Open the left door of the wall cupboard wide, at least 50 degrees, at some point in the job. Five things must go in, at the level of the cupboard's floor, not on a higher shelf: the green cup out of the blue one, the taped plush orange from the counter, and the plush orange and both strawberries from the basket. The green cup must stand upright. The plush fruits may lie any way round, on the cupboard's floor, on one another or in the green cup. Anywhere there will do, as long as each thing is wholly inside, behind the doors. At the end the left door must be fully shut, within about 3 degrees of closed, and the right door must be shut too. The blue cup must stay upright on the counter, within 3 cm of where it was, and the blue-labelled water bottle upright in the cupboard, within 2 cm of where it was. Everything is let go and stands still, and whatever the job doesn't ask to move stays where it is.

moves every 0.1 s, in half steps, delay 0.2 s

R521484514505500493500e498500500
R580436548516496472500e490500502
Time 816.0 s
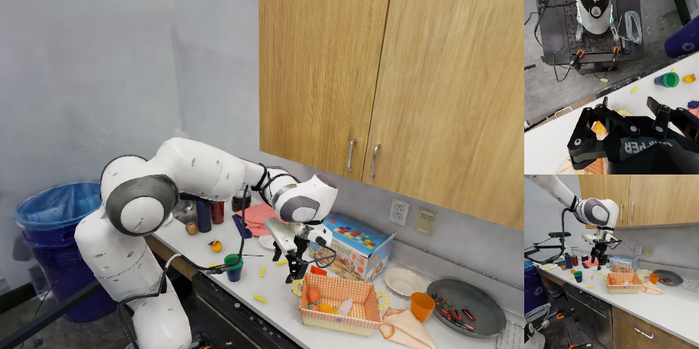C525 R516673437467594502460484590088e440568380

R656354594534492441500e479500507
R633362583530492448500e479500507
R662284603538488430500e469500509
R608336570528490451500e473500506
R635254591537488428500e465502510
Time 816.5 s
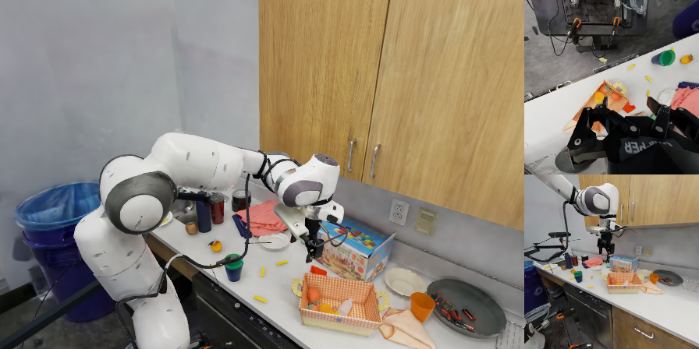C525 R535658448491599514454483587088e439568381

R590316564525490447500e473502508
R604232579533488427500e468502513
R564304556523490448500e476502511
R563244564527488435500e473502516
R546230559526488431500e473504518
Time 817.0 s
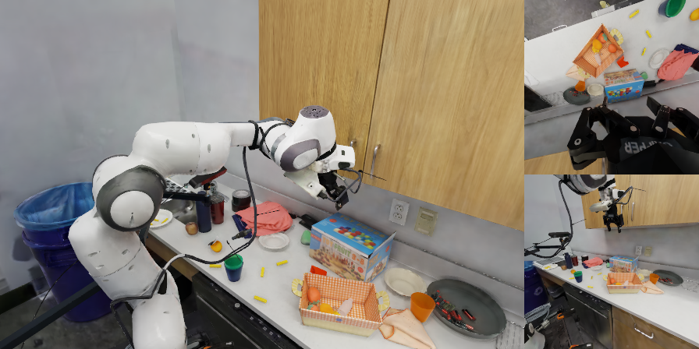C525 R558618464529589534443488581088e434568382

R530294543519490449500e481502515
R512346528512492462500e484502512
R507420511506494480500e492502508
R507460505502496489500
R504484501501498494500
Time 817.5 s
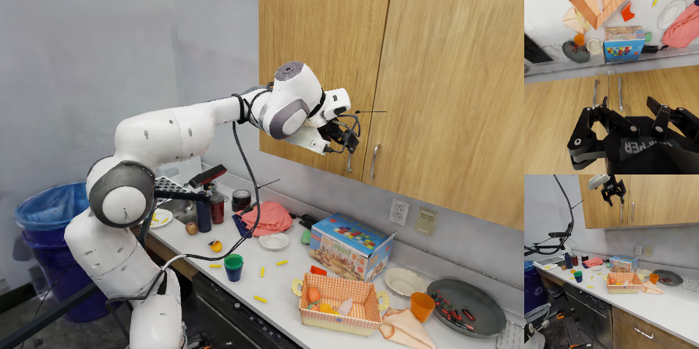C525 R565579473555569547436498577088e431569384

R504490499
R502490502
R502492500
R500492500
R500494500
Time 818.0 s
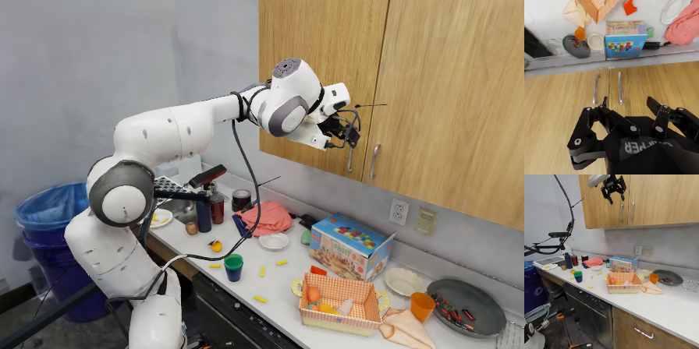C525 R565576473557568547436500577088e430569385

R498494498
R498496498
R498498498
hold
hold
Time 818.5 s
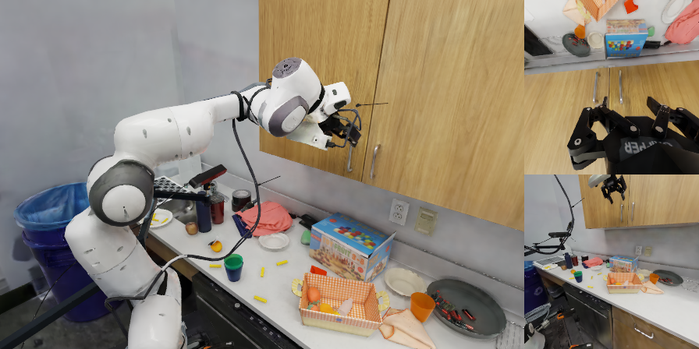C525 R566576473557567548435500576088e430569385

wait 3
R509516504500500502460
R521530510500500502460
R534546517500500500460
R546558523500498500471
R551560528500498500488
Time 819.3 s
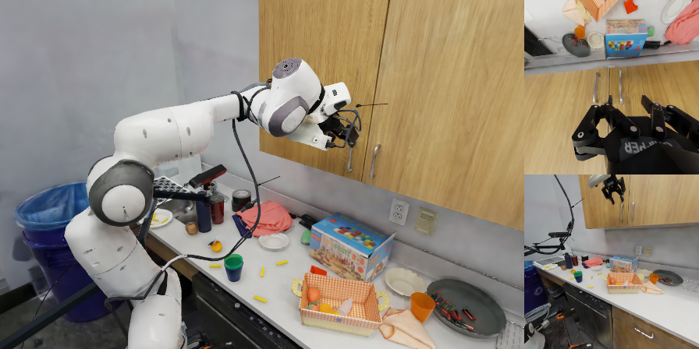C525 R566576474557567548435500576061e431569385

R549554528500500500493
R543544527
R537538527
R528528523
R522520518
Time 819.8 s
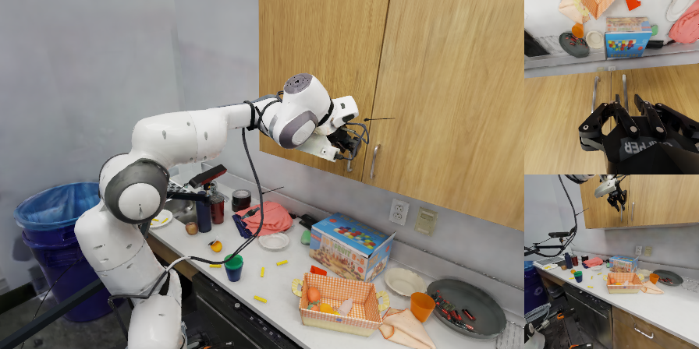C525 R573585477556567549435499576040e436568387

R514510509498500498460
R509504504498500498460
R509502502498500498461
R509502504498500498479
R508502507498500498491
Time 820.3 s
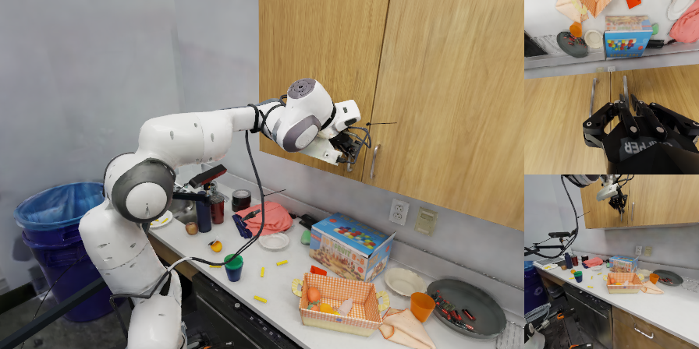C525 R575588479556567549435499576015e438568388

R508502507498500498490
R488502490498504498490
R470502474498508498490
R447502456498512498490
R427502438498516498490
R411502430498520498490
R400502426498520500490
R396502427498520500490
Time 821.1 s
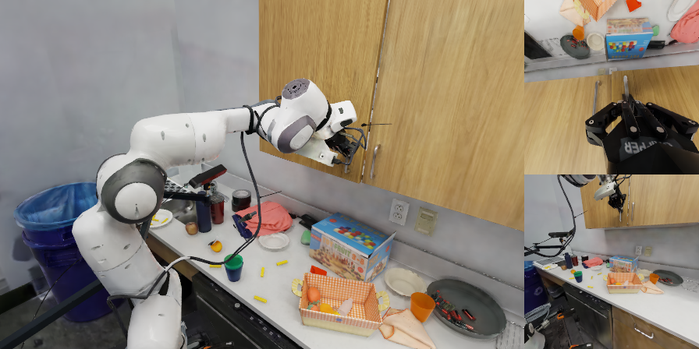C525 R571588475558567547438499578010e433569386

R393502432500520500490
R392500436500520500490
R390500440500520500490
R390500447500520500490
R391500450500520500490
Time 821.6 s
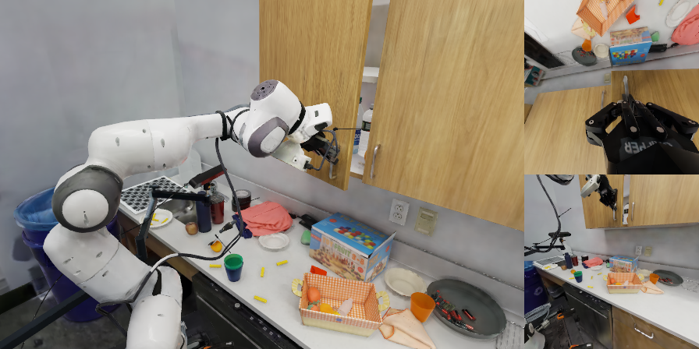C525 R556588464563567540446500584010e414572383

R390500455500520498490
R389500459500520498490
R388500465500520498490
R388500467500518498490
R388500474502518498490
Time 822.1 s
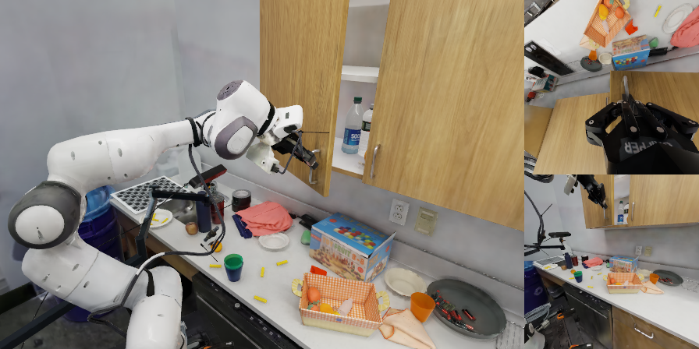C525 R539588456566568533455500589010e396581380

R389500478502518498490
R387500482502518498490
R388500486502518498490
R389500490502518498490
R390500494503518495490
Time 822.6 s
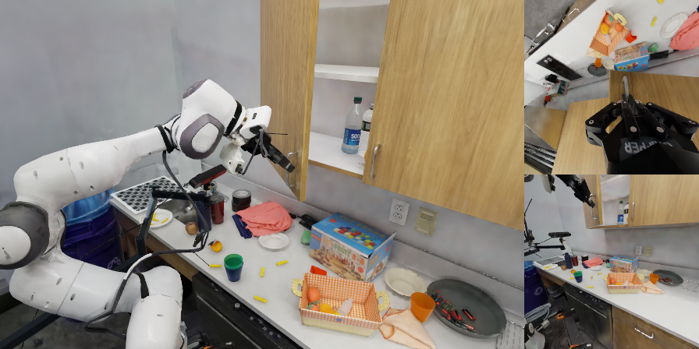C525 R521588451568568526464501593010e382592379

R391498498503518495490
R392498501503518495490
R391500506503518497490
R392500510503516497490
R392500514504516499490
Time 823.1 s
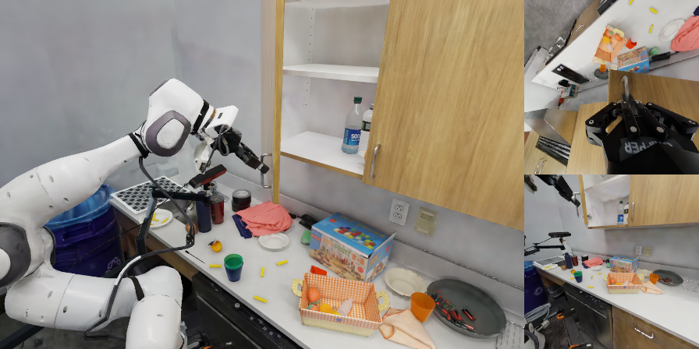C525 R503588449571568518474501597010e371605378

R395500517504516499490
R396500521504516499490
R397500523504516499490
R398500529504516499490
R400500530504516499490
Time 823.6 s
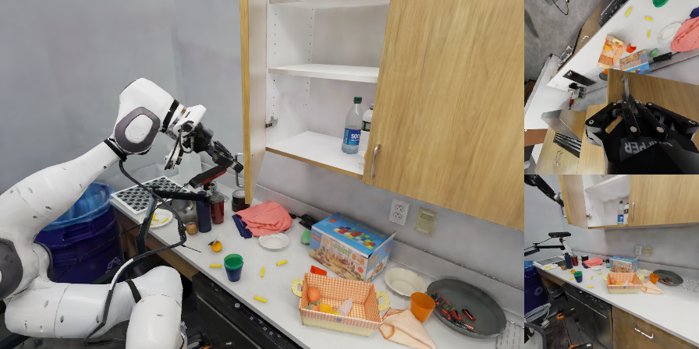C525 R485588451574567510485502599010e365615379

R403500534504516501490
R408500537504516501490e497508505
R410500538504516501490e500502510
R413500540504516501490
R415500543502516502490
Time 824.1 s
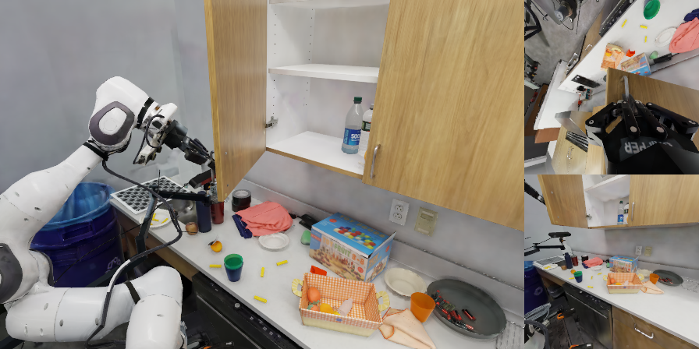C525 R466588456575566503494502600010e363620380

R416500545502518502490
R419500549503518503490
R421500550503518503490e511480539
R420500555505516505490e513474542
R421500559506516507490
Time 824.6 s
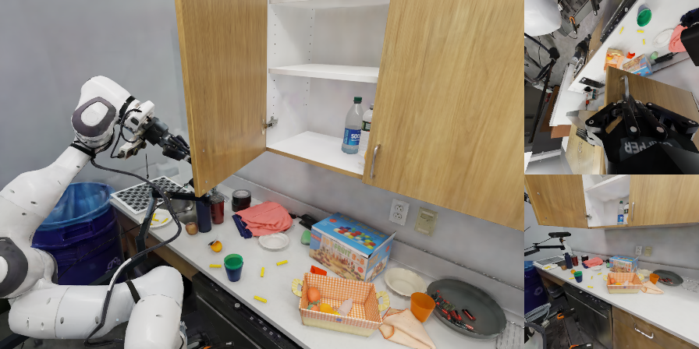C525 R451588464576564495504502600010e363621385

R422502562506514509490
R424502564506514509490
R443502549507510511490
R451502548507508511490
R457502544507508511490
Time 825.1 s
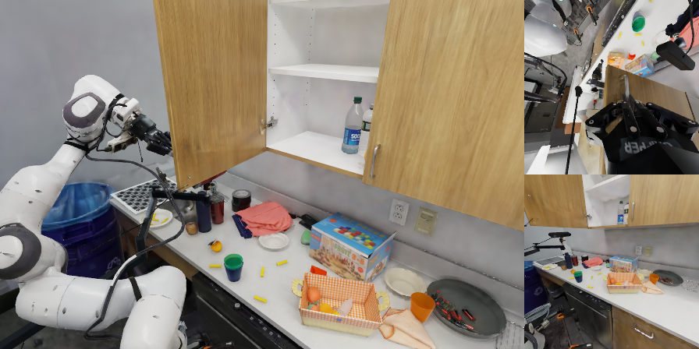C525 R437588474576563487515502599010e365619394

R458502542508508508490
R465502536508506508490
R469502534508504508490
R472502531508502508490
R475502526508502507490
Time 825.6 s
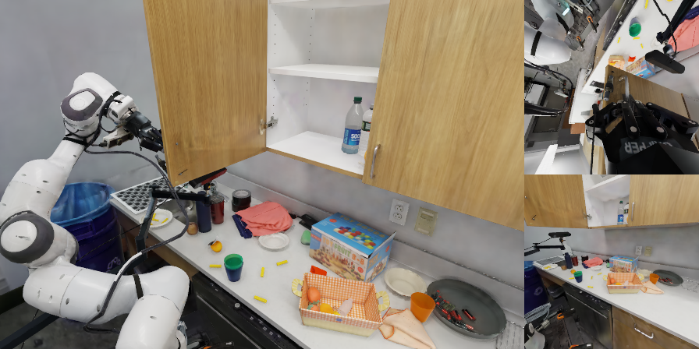C525 R430588480575564483520503598010e368616402

R477502526508502507490
R479502523508504507490
R480502521508504507490
R480502521508504507490
R483502516508502507490
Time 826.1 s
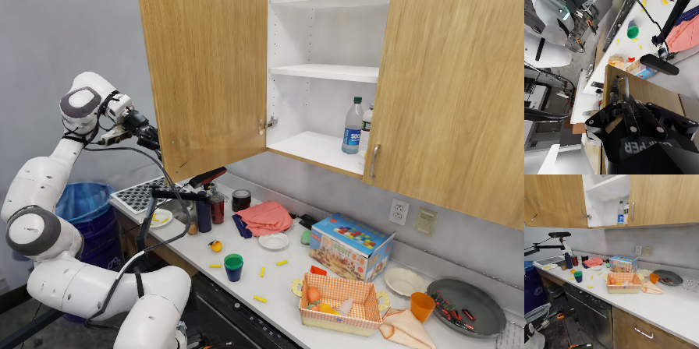C525 R427588484575564481522502597010e370615405

R487502513508500507490
R490502508508500507490
R491502506508500507490
R493502506508500507490
R493502506508500507490
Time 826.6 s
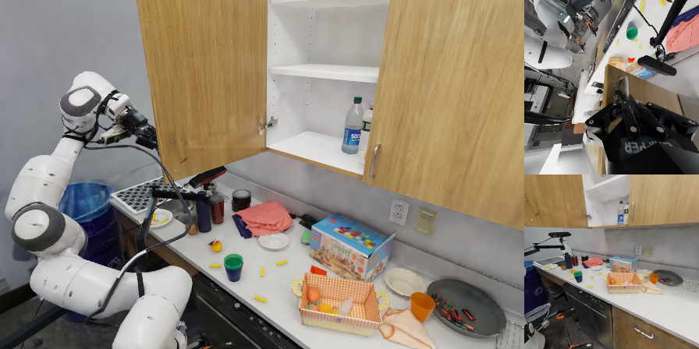C525 R425588486575564481523502597010e371614408

R495502503506500507490
R496502501505500505490
R496502501505502505490
R496502501505502505490
hold
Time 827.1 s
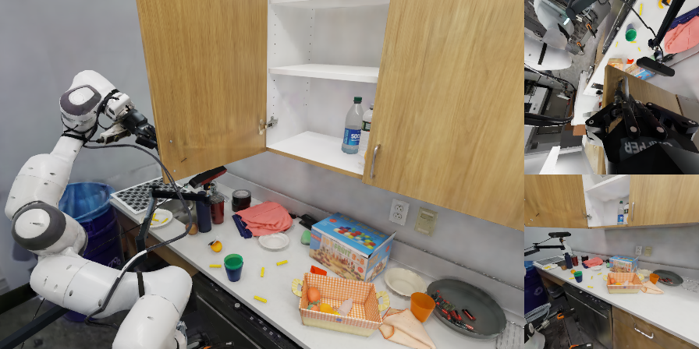C525 R425588486574565482523502597010e371613408

hold
hold
hold
hold
hold
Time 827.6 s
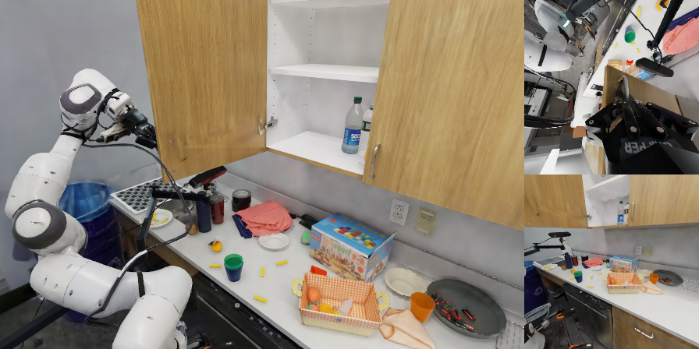C525 R425588486573566482523501597010e372613408

hold
R500500498502502500516
R502498498502502500516
R502498498502502500516
R501494496502502500506
R478488493
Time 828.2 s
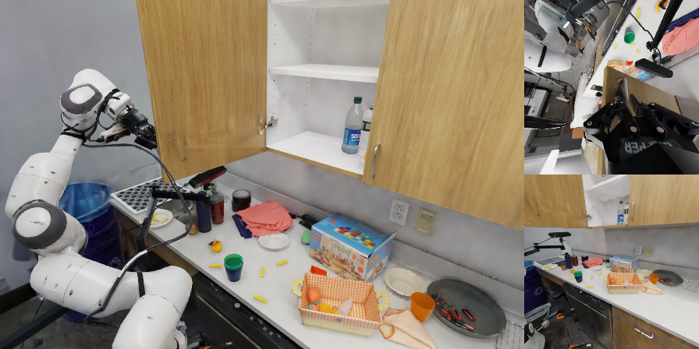C525 R425588487572567482523501597023e372613408

R451484492
R429482483502498500500
R417480475502494502500
R432484452501488506500
R450488429503482512500
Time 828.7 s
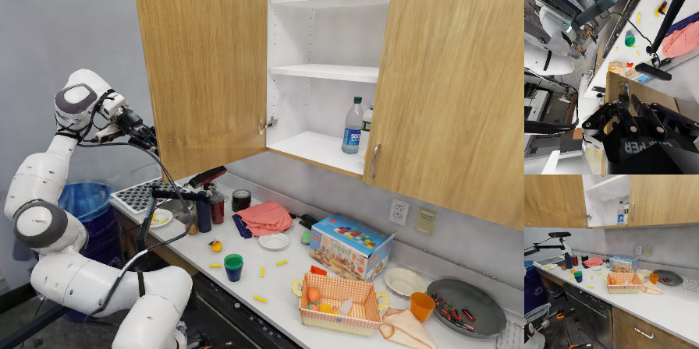C525 R418589486572567482523501597026e372612407

R467494407504478518500
R483500393502476520500
R496508388503474522500
R506514390502472520500
R520520395502470518500
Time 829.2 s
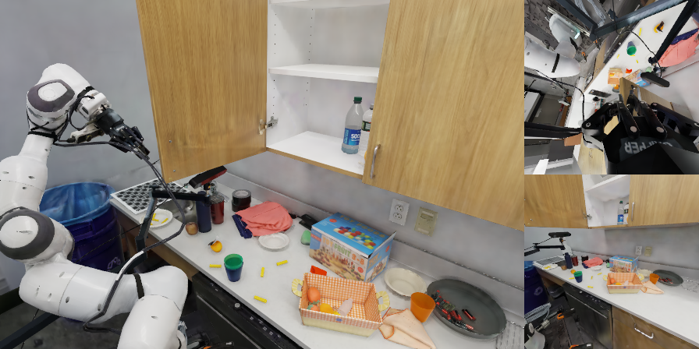C525 R408587475568573489514501599026e369611396

R531526399502470516500
R549534407501470514540
R563538414503470512540
R578542427502472510540
R589546439502472508539
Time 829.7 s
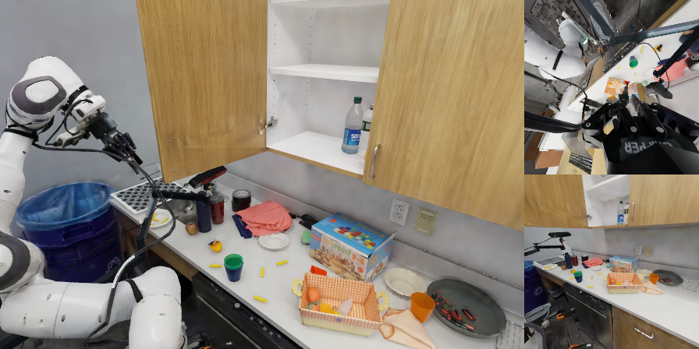C525 R410589458556583500497502600033e368611375

R595546450501476506526
R600546460501476504513
R600544463501478504500
R600542463498478502500
R598540462498478502500
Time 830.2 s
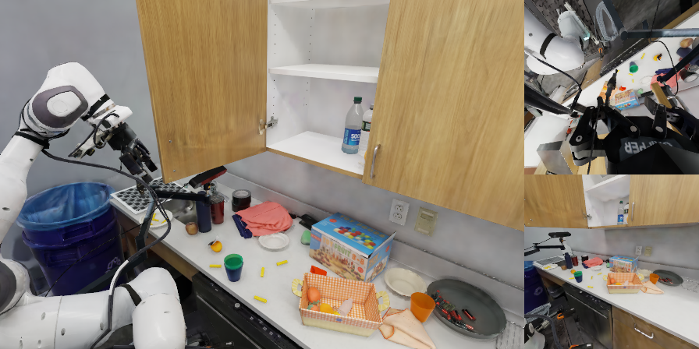C525 R424596451547588507483501598080e369613363

R598540462498478500500
R598540460498478500500
R598540460498478500500
R596540460498478500500
R596540462496478501500
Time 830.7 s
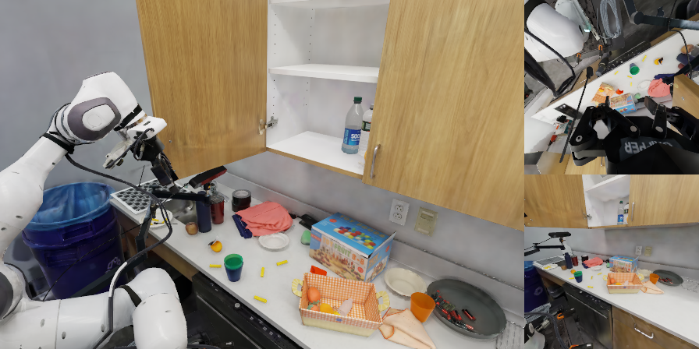C525 R441603449539591512472500596080e370612358

R595542467497478503500
R594544469495478503500
R592546473493476506500
R593548475493476506500
R591548478493476506500
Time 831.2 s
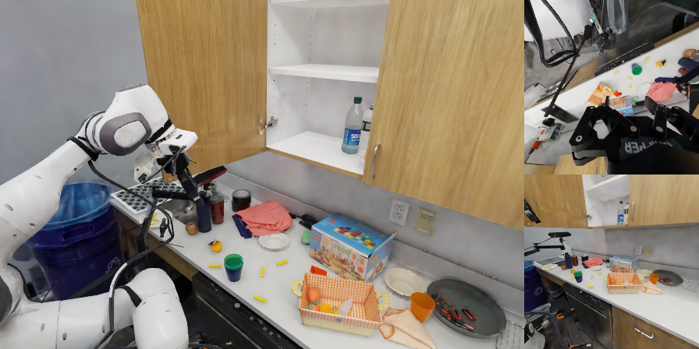C525 R457611445533593516462498593080e373610355

R590550480493476506500
R588552481493476508500
R586552483493476508500
R584554483493478508500
R585554485493478508500
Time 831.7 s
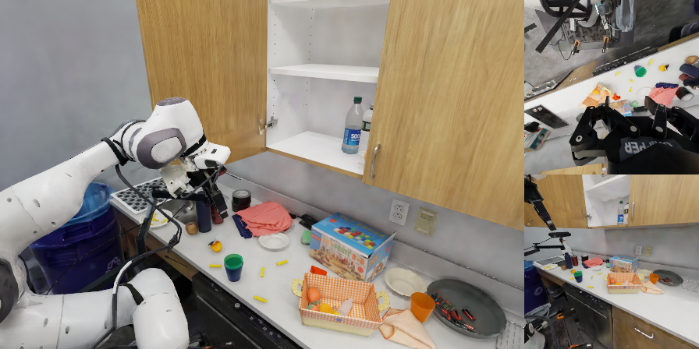C525 R473620443524596518453495588080e378603355

R583556486492478508500
R583556486492476508500
R583558488492476508500
R583558488492476508500
R582560490492478508500
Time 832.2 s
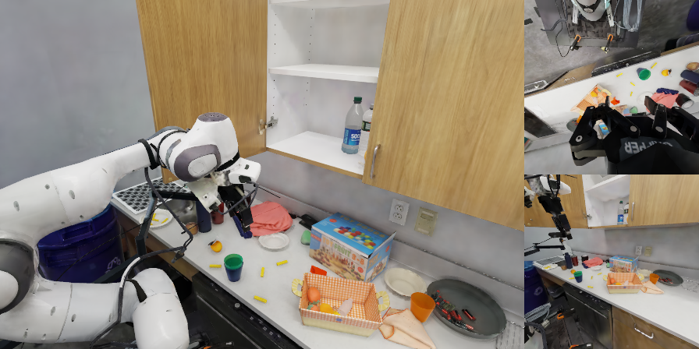C525 R487630441513597519446492584080e386593357

R582560490492478508500
R582562490492478508500
R581562488492478508500
R583560488492478508500
R584556490492476508500
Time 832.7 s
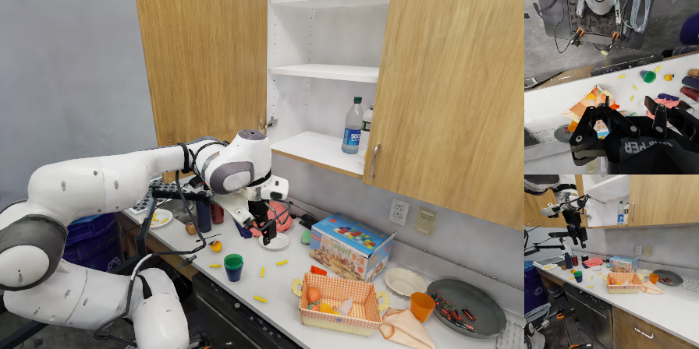C525 R500642440503598518439487578080e399582362

R586554491492476508500
R588552491492476508500
R590554490492478508500
R590554490492478508500
R592554490492476508500
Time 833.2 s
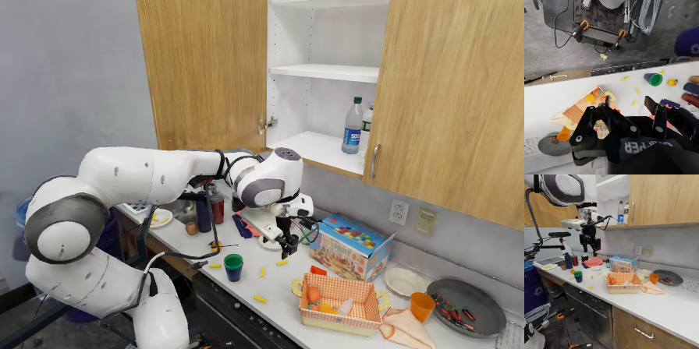C525 R513654440493598517434482573080e415573369

R592556490492476508500
R592556490492476508500
R592556490492476510500
R592558490492476510500
R590558490492478510500
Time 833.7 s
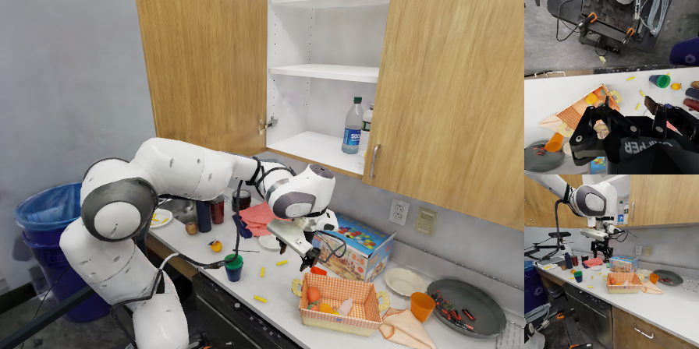C525 R526665439483597515430477567080e434569377

R589558493494478511500
R587558493494478511500
R581560496497478513500
R578562499499480513500
R571566505501482512500
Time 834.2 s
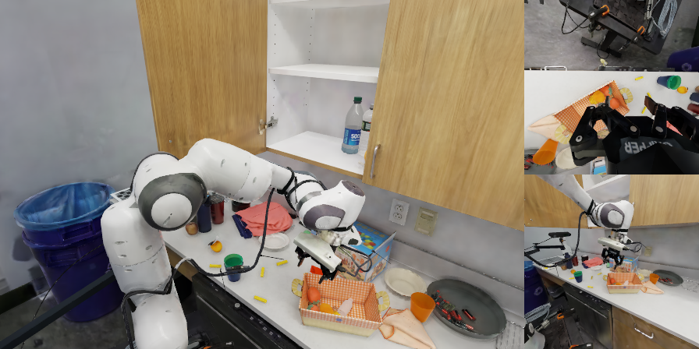C525 R541677438474596512427473562080e455570387

R564566510502484510500
R545546510502486508500
R536540515501488506500
R530534516503490503500
R526532517503490503500
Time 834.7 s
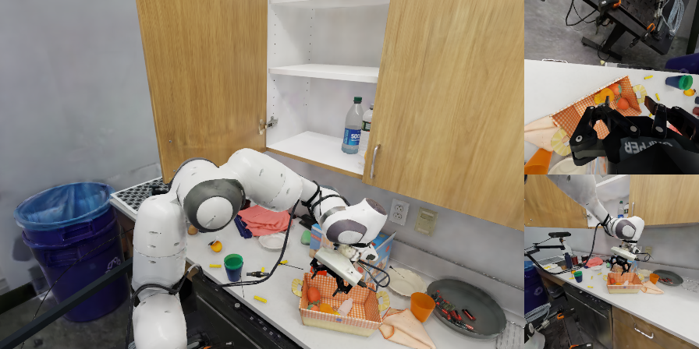C525 R552690438467594510426468559080e471576394

R521526514504490501500
R520524514504490499500
R517522513504492499500
R515520513503492497500
R513518513503492497500
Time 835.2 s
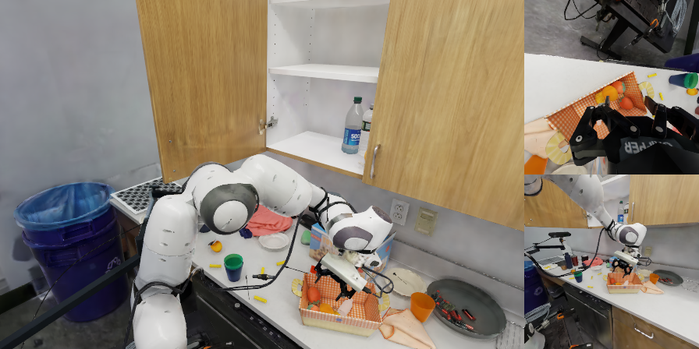C525 R555697440465593510426466558080e478580397

R513516513503492497500
R514516515503492497500
R514516515503492497500
R513512513503492497500
R510508510503490497500
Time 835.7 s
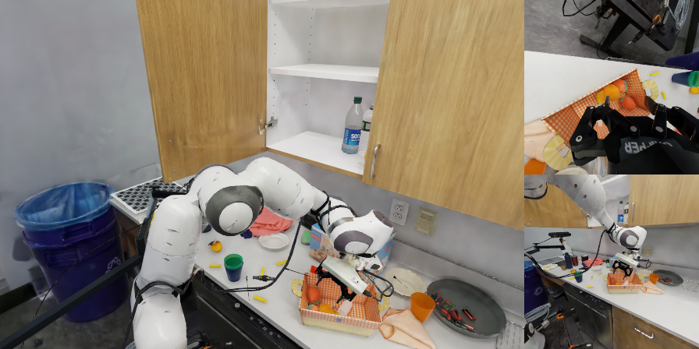C525 R556700441465593511427466559080e480581398

R508502508503490497500
R508500508503490497500
R508498508503492497500
R506498509503492497500
R506500507503492497500
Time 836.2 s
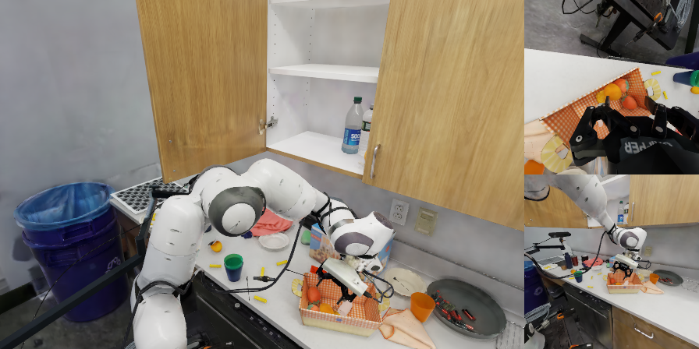C525 R557702442465593511426466558080e481582399

R505500503
hold
hold
hold
hold
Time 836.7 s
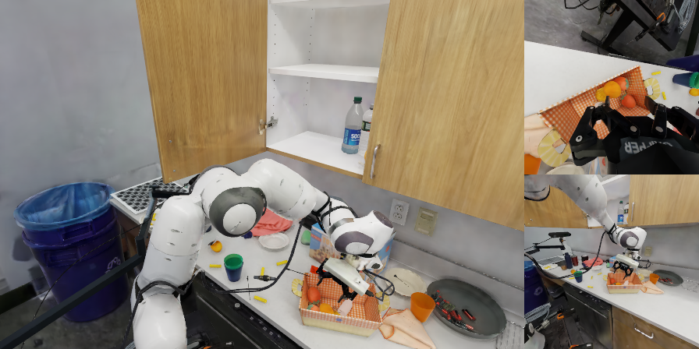C525 R558701443466593511424465555080e482582399

hold
R498522498
R496544499498500500500
R495568497
R491584496496498501500
R490566494
R489560494
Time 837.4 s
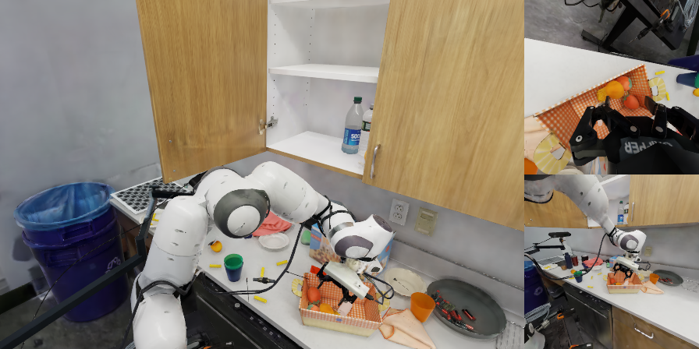C525 R558707443466593511424466555080e484584400

R490550494
R492544493498498498500
R490532492
R490528492
R490524492
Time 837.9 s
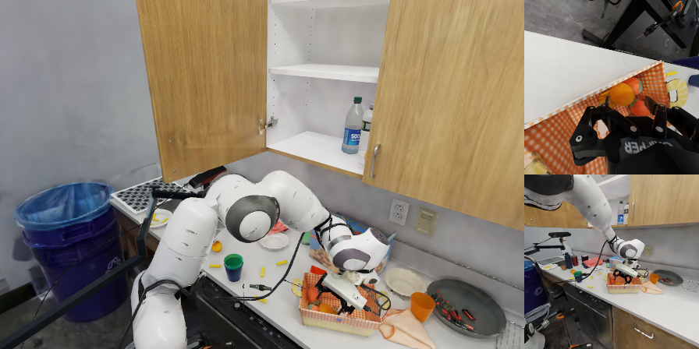C525 R558719444466593510423466555080e489588402

R490524492
R490522492498498498500
R490522492
R490522492
R490514492
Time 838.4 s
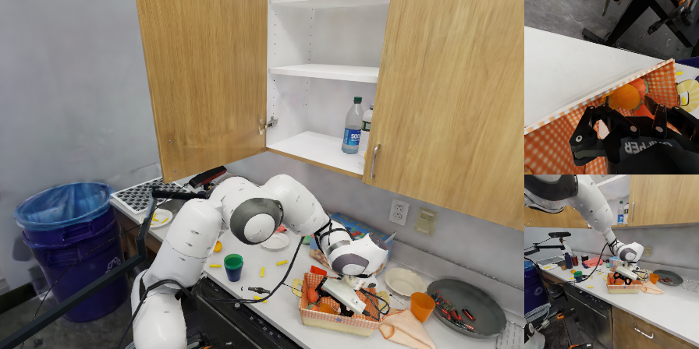C525 R558723444466593509423466554080e491590403

R490512490
R490512490
R490508492
R490506492
R490502492
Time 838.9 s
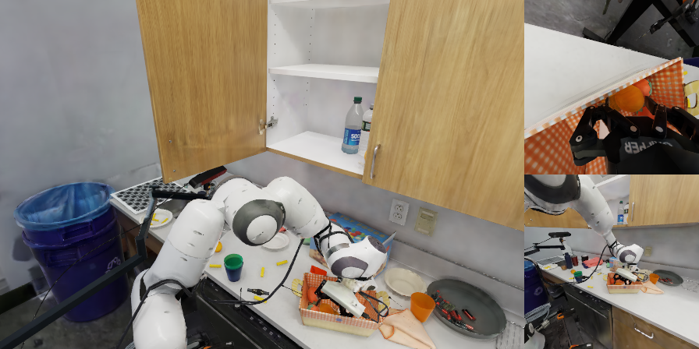C525 R558726444466594509423467554080e492592403

R490500492
R490500492
R490500492
R492498492
R492496493
R494494493
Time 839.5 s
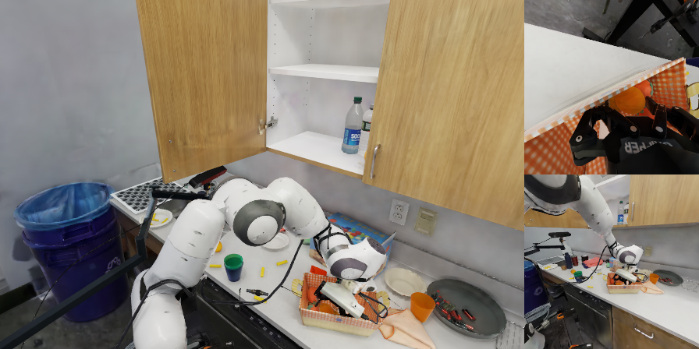C525 R558727443466594509423467554080e492592404

R497492495
R497492497
R500494498
hold
hold
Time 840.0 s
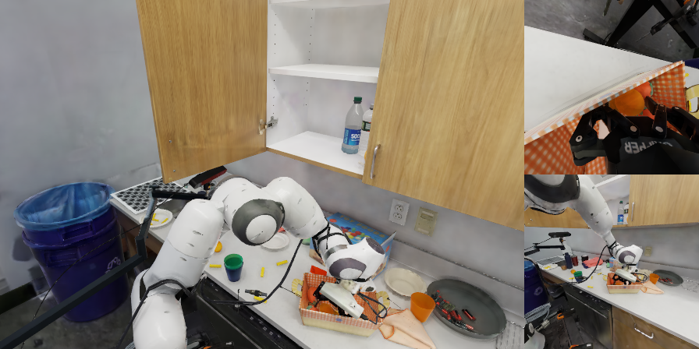C525 R557727443466594508422467554080e491591403

hold
hold
R500502500498500500460
R500502500498500500460
R500502500498500500460
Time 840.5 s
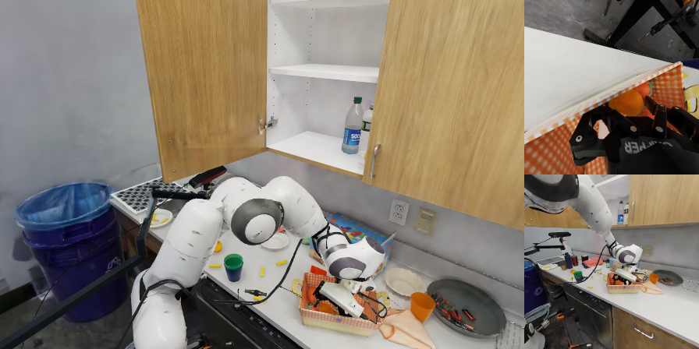C525 R557726443466594508422467554080e491591403

R500502500498502500460
R502502500498502500460
R500502500498502500460
R502474500498502500460
R502446502
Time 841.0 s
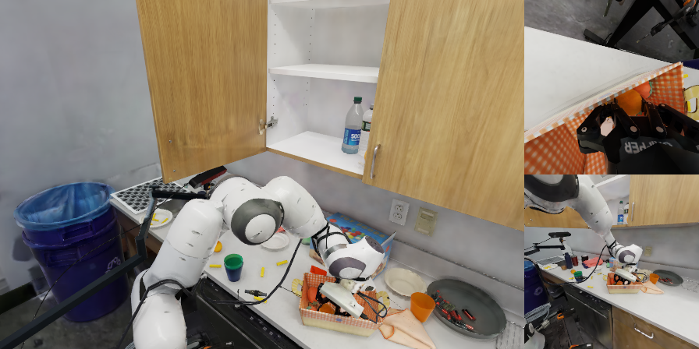C525 R557726443466594508422468554049e491590403

R504398501
R506360501
R509334504
R510324506504502499490
R501330522508502492490
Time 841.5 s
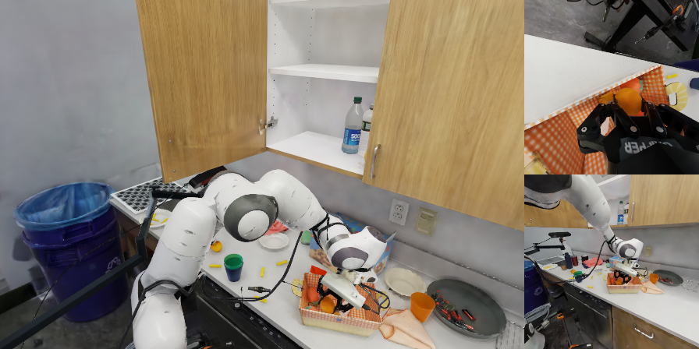C525 R557714442466594507422468554049e486586401

R492340537512504487490
R478352556516504480490
R463358572521506477490
R452364580525508474490
R449366583529508473490
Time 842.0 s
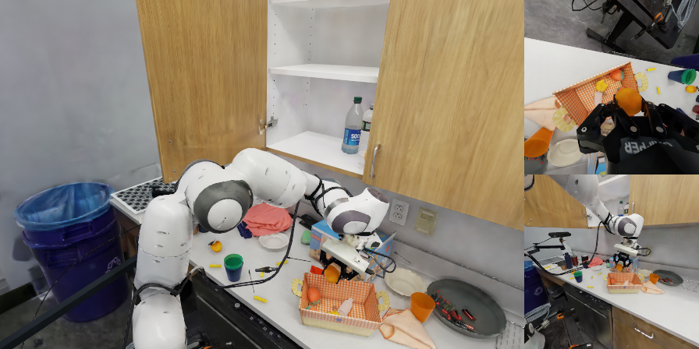C525 R558684448475596512420472554049e472577395

R447366583530508471490
R447366585530510471490
R449364585530510471490
R450364587530510471490
R452364587530508471490
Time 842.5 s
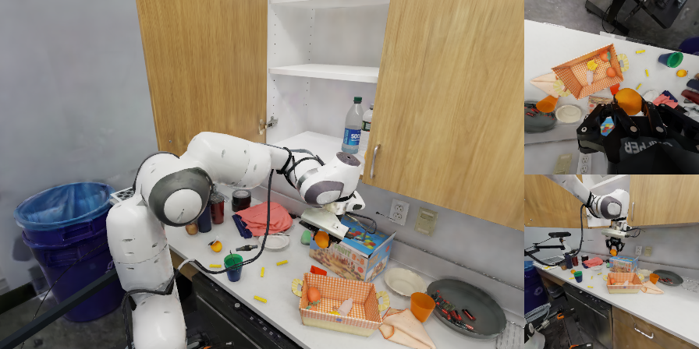C525 R552658462494596526418481553049e453570389

R452364587533508472490
R454364586533508472490
R453364584533508472490
R455362584531508473490
R453362584531506475490
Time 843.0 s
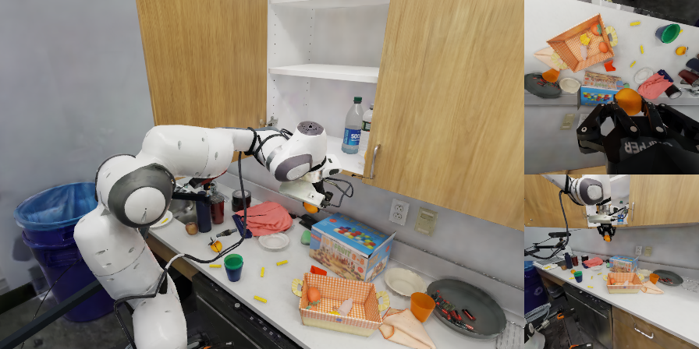C525 R544633478516590540417490555049e436568383

R460362589531506475490
R467364593531506475490
R483376598530504477490
R496386601526504480490
R515406595521504485490
